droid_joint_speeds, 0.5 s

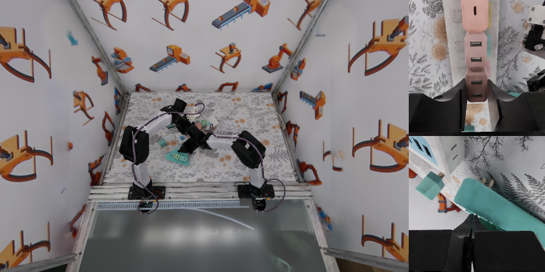R joints 53 113 69 -7 -16 102, 237 129 52, 15 63 -76, -65 -52 -56, 0. L joints -27 108 83 -42 16 31, 359 94 74, 21 -42 -88, -86 -51 4, 27. Camera -160 -4 943, 48 -2 -87, -2 -100 1

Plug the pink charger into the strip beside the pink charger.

[0.00, 0.00, 0.00, 0.00, 0.00, 0.00, 1.00, 0.00, 0.01, 0.01, -0.01, -0.01, -0.02, 1.00]
